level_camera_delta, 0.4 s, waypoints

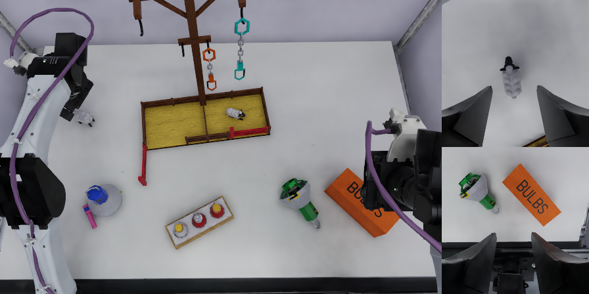R 287 650 168, -1 87 49, 100 0 1, 48. L -407 797 444, -56 78 26, 40 -2 92, 61. Camera 899, -2 93 37, 100 2 0

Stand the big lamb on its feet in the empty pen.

R500500500500500500501 L500510496496499503501
